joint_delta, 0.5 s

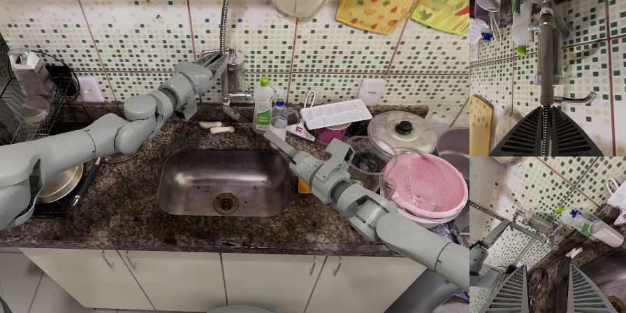R joints -42 -62 -65 -104 118 10 5, 642 -96 261, 79 56 -24, 12 -53 -84, 68. L joints -3 37 104 -67 93 18 -4, 850 55 380, 87 -47 -16, 48 88 0, 14. Camera -15 -29 1030, 62 4 -79, 3 -100 -3

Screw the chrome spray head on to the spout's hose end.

R500500500500500500500502 L515486500524501513508486
